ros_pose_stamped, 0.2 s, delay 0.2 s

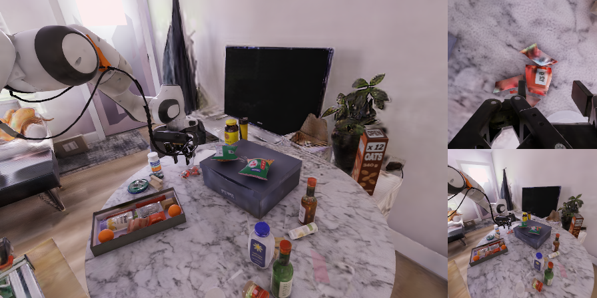R 658 290 78, -3 0 -100, -41 91 1, 55. Camera 150 -427 588, 66 59 -47, 64 -76 -6
pose: {position: {x: 0.6583, y: 0.2897, z: 0.0775}, orientation: {x: 0.209, y: -0.978, z: -0.004, w: 0.013}}
gripper: {position: 0.0550}

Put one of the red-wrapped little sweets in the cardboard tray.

pose: {position: {x: 0.6545, y: 0.2872, z: 0.0465}, orientation: {x: 0.127, y: -0.992, z: 0.000, w: 0.002}}
gripper: {position: 0.0548}
